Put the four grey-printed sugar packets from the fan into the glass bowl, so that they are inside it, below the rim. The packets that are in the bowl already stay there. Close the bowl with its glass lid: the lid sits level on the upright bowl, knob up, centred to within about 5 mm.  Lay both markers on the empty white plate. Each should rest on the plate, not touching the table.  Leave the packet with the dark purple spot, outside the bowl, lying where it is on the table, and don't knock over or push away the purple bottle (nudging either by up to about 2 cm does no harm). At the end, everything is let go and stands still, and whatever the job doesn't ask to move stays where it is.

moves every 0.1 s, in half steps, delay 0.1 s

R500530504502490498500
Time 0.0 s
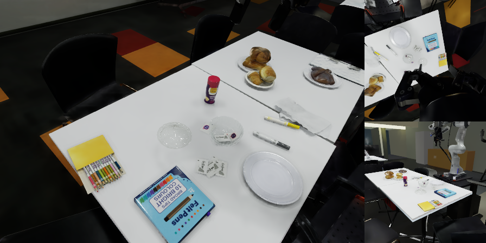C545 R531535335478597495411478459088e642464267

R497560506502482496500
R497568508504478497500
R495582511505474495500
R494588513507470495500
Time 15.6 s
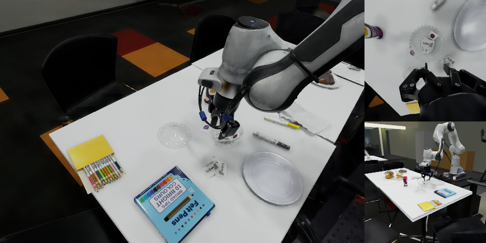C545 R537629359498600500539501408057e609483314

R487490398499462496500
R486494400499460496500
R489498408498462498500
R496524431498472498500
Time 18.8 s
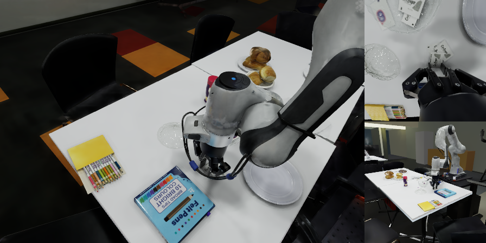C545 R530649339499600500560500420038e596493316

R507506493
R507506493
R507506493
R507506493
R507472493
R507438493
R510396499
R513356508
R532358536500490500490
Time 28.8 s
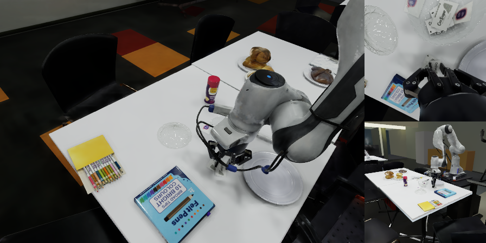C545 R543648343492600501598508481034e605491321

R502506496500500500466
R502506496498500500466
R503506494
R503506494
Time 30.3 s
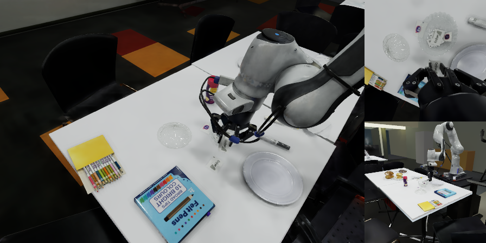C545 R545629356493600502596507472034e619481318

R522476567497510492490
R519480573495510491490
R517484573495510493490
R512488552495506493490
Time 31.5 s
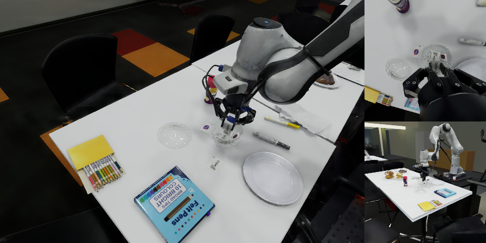C545 R549632373497600500592502460034e620487325

R503494521499498494490
R504492517501496494490
R502488512501496494490
R503486508501496494490
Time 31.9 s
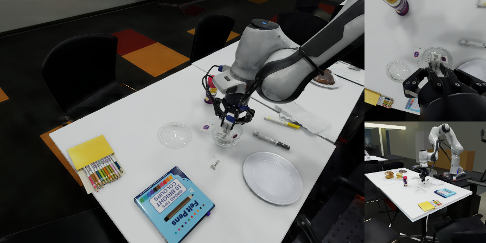C545 R550634375498600499591502459034e619488326

R503484506501496494490
R503484506501496494490
R503484506501496494490
R503484506500496496490
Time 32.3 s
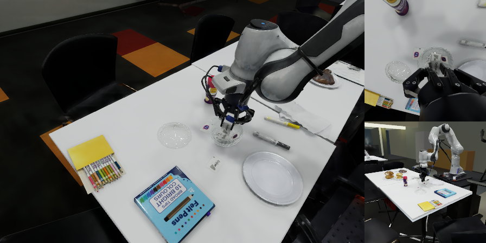C545 R549634375499600499591501459034e619488326

R503486504
R506488503
R506490499
R504492497
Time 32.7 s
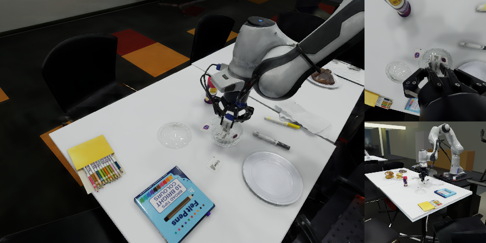C545 R549632376500600499592500461034e619488326

R502496496
R503498494
R503500492
R503500492
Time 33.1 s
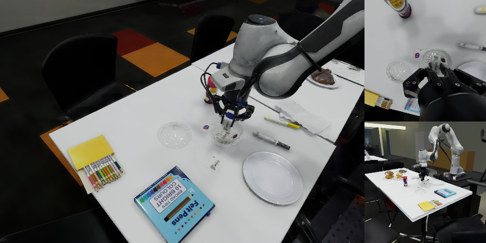C545 R550632377500600500592500461034e619488326

R503500492
R501500494
hold
hold
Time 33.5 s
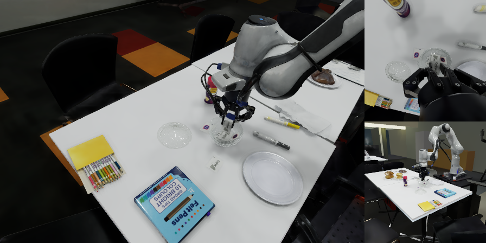C545 R550632376500600499592499461034e619487326

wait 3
R496524503
R496548503
R493562505
R489574507
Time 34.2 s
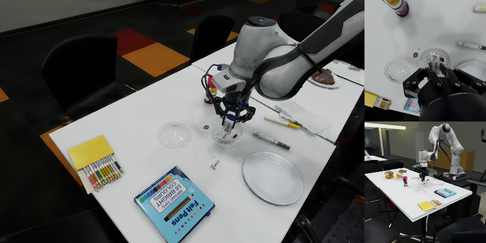C545 R551634375501600499592499461034e618488326

R487564510
R484552514
R483534520504500502514
R483524520504500502510
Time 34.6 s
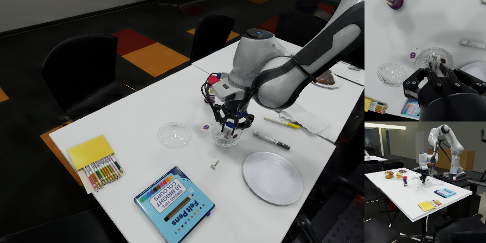C545 R551640374501600498592499461034e616491328

R483518520504500502510
R484518518504500500505
R484518518
R486520516
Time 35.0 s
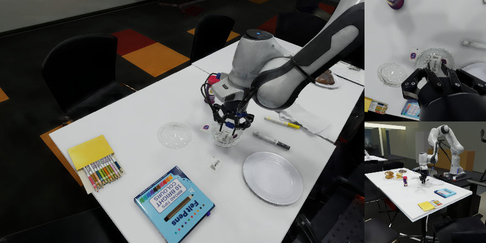C545 R551640375500600498592499462044e616492329

R488518515
R491516511
R493510507
R496504503
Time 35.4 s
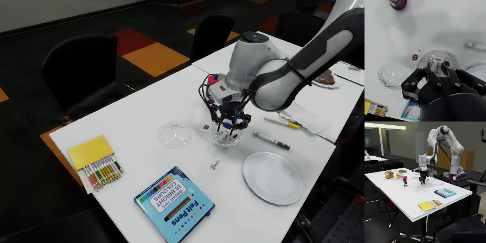C545 R549643376500600499592499462044e615494330

hold
R500458498
R502422496
R494396465500506500514
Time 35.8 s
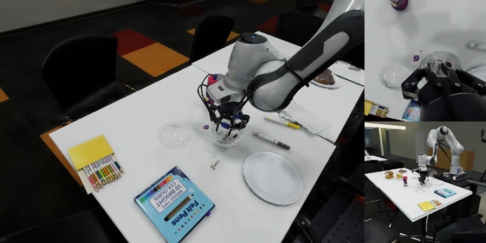C545 R548642378499600500592501461044e615493330

R491382430498512500514
R493408396496516498511
R499438379495518495500
R504466373495520493500
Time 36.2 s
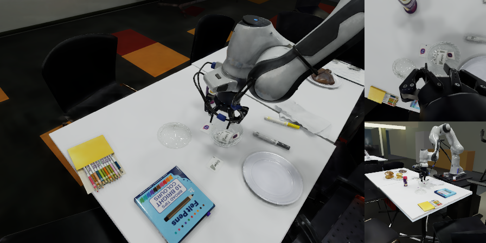C545 R541629370497600502590504456058e616487323

R514482405495514493500
R509490408495516495500
R503494410496518498500
R498498403496520498500
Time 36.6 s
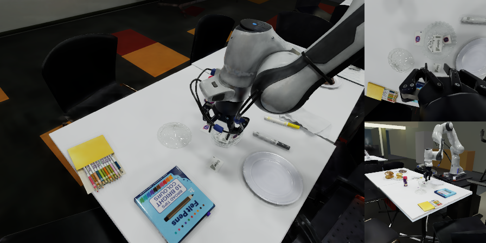C545 R539629358499600500586501449058e614484318

R498524417498516500500
R506546436500510500500
R515560462500506500500
R517568478
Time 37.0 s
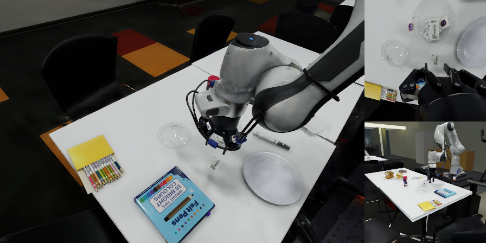C545 R536634347499600500583501444058e610485317

R516564488
R513556494
R506544497
R502532500
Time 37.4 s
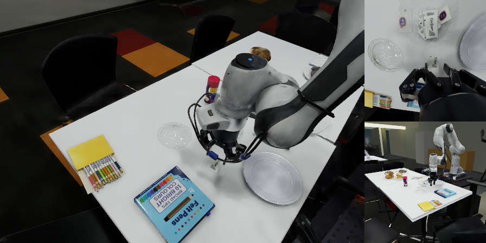C545 R538643346499600500583500444058e606489319

R500524502
R500520502
R500520500
R502520500
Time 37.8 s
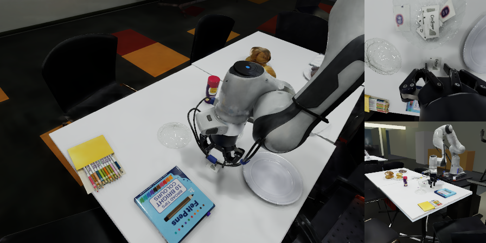C545 R538647346499600500583500444058e604492321

R502520498
R502516500
R502510500
hold
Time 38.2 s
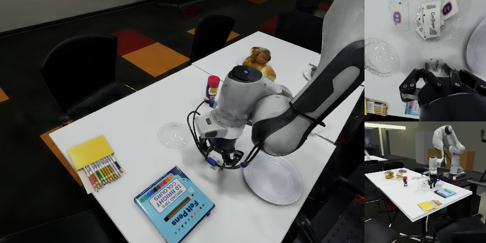C545 R538650346499600500583500444058e603493322

hold
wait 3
R502502500
R502502500500500498460
R502502500500500498460
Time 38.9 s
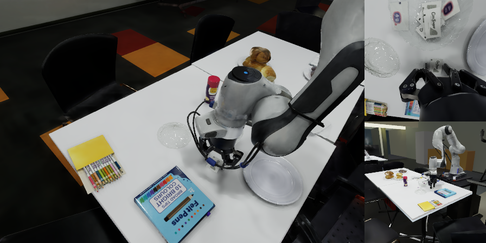C545 R538650346499600500583501444055e602494322

R502504498500500498460
R506502497498500498460
R509504495498500498461
R509504495498500498461
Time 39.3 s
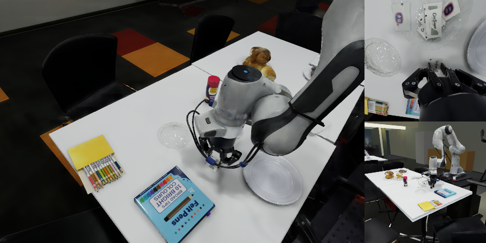C545 R538649347499600500583501444039e603493322

R509504495498500498461
R509504495
R509504495
R509504495
R509504495
R509466495
R509430495
R512386503
R521350513
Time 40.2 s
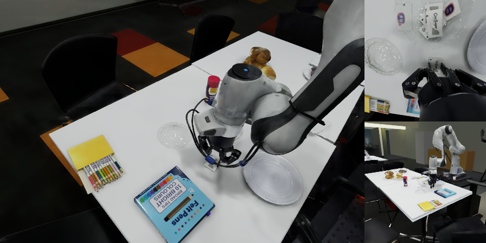C545 R535645347498600501582502443039e605491320

R542366535
R558396552499498494490
R567432561497496494490
R567464565495496495490
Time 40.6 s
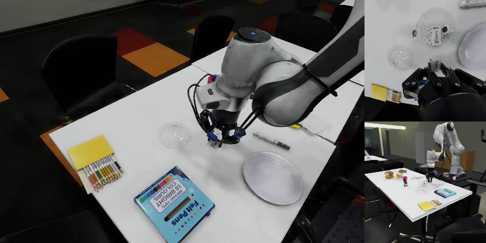C545 R538628357498600503582503442039e613483317

R559482562492496497490
R547488556492496497490
R534490549492496497490
R519492527492496497490
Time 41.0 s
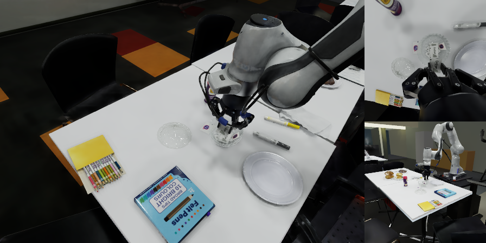C545 R546627368499600504582503443039e617482318

R512504518490498497490
R510512513490498499490
R510518513490498499490
R512518516492496499490
